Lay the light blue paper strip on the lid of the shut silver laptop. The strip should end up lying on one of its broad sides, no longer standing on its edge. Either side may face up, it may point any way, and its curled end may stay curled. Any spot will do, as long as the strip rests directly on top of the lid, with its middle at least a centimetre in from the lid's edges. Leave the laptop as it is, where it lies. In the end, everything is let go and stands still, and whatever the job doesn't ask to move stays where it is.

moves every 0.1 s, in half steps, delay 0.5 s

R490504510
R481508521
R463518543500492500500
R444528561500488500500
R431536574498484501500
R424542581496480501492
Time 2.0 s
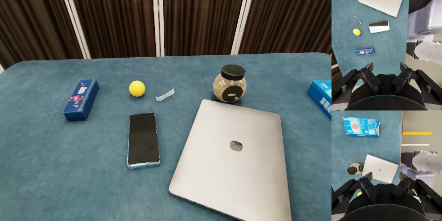C542 R557513299498600497496497400085e553426183 L434510307497600501495501400085e429427188

R426544583494480502492
R426544583494478502493
R428546583495478504490
R429548580495476504490
R430548579495476504490
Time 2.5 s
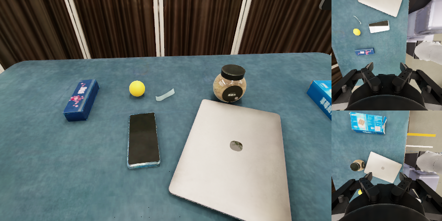C542 R550515307500600500504500400085e554423190 L434510307497600501495501400085e429427188

R429550578495474504489
R429550578495474504490
R432552578497474503491
R432554578497476503490
R435558578497476503490
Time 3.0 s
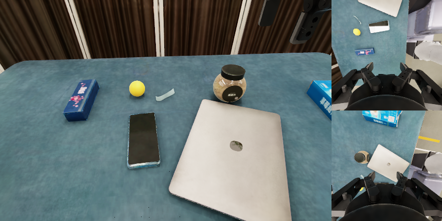C542 R538522320501600500518500402067e553419208 L434510307497600501495501400085e429427188

R436558577498474501490
R438562576497474500491
R441564576499474498492
R442566575499474498492
R445570575500474497500
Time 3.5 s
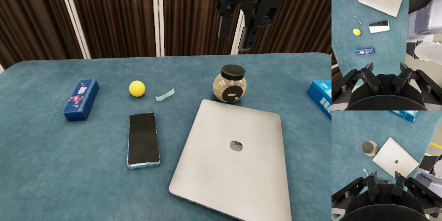C542 R526530332500600499533500406048e551419226 L434510307497600501495501400085e429427188

R446572574500472497500
R447574571500472497500
R448578570500472497500
R449582567500474497500
R450584566500474497500
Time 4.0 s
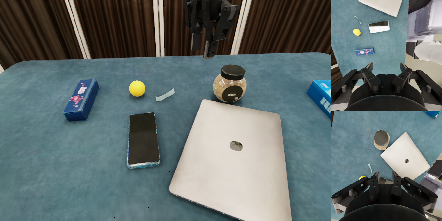C542 R516540344499600499546500411039e548423243 L434510307497600501495501400085e429427188

R455588559500478500500
R463584553500484500500
R471578544500488500500
R479562535500492497500
R486552527500494497500
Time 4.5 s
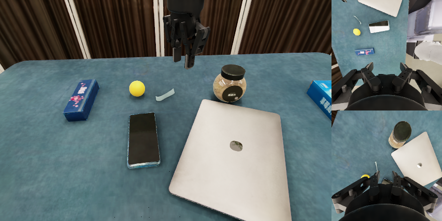C542 R506552355500600500559500420039e544430259 L434510307497600501495501400085e429427188

R489542522
R491538518
R494534515
R496532514
R497530513
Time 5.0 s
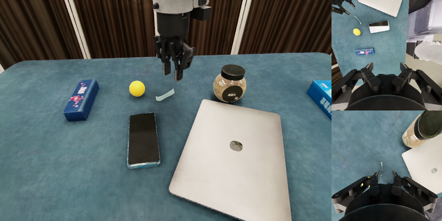C542 R501564361499600499564500423039e542437269 L434510307497600501495501400085e429427188

R497530513
R499530511
R499530511
R502524512
R502520512
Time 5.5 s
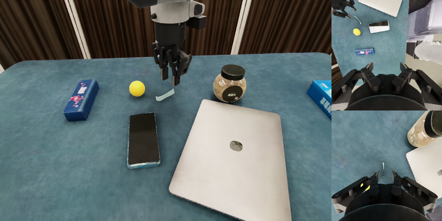C542 R500569362499600499565500424039e541440273 L434510307497600501495501400085e429427188

R502514512
R502512512
R503512510
R502512509
R501512507
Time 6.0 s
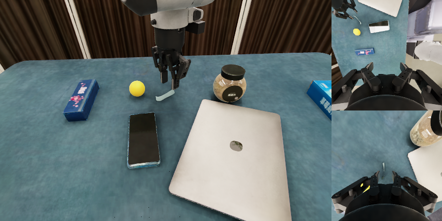C542 R500571362498600498565500424039e540442274 L434510307497600501495501400085e429427188

R499510506
R500506503
hold
hold
hold
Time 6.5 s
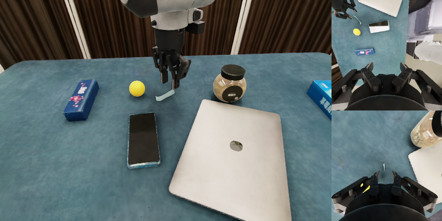C542 R500572363500600499566500425039e540442274 L434510307497600501495501400085e429427188

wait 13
R499508498
R497518500500498500500
R496534501500498500494
R493550501500496500494
R493552503500498500493
R493550503
R494536505
R493524508
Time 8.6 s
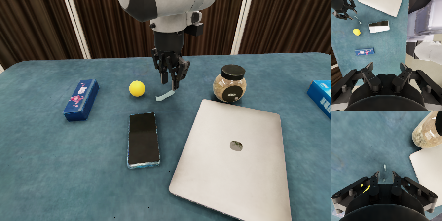C542 R500573363500600500566499425039e539444276 L434510307497600501495501400085e429427188

R493514511
R493512511
R493512511
R493512511
R495512509
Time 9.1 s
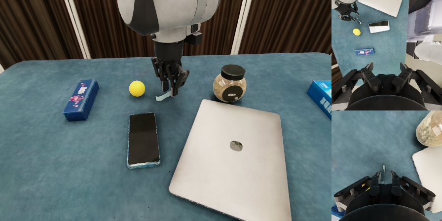C542 R500579362500600499566499425032e539446277 L434510307497600501495501400085e429427188

R496510508
R498508507500500500467
R499504506500500500467
R500500503500500500468
R500498500500500500484
hold
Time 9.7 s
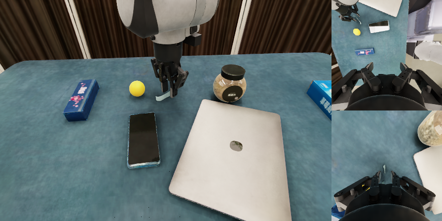C542 R499580363500600500566499425032e538446278 L434510307497600501495501400085e429427188

R500498497
R500498497
R500498497
R500498497
R500498497
